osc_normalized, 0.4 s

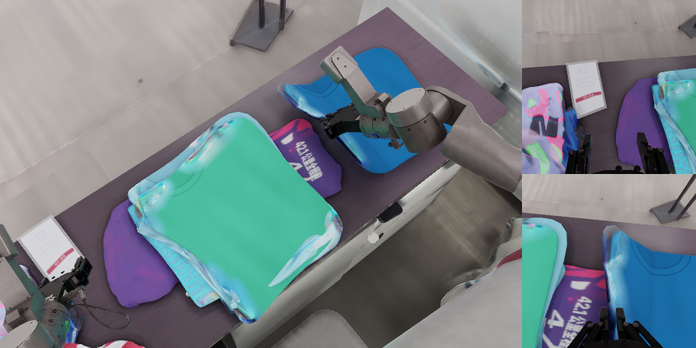R 459 -365 95, 63 5 -77, 9 -100 0, 9. L 466 194 171, 62 -18 -76, -12 -98 14, 56. Camera 125 59 943, 34 -26 -90, -61 -79 0

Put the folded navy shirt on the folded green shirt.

[-0.001, 0.000, -0.002, 0.000, 0.000, 0.000, 1.00, 0.000, 0.000, 0.000, 0.000, 0.000, 0.000, -0.59]
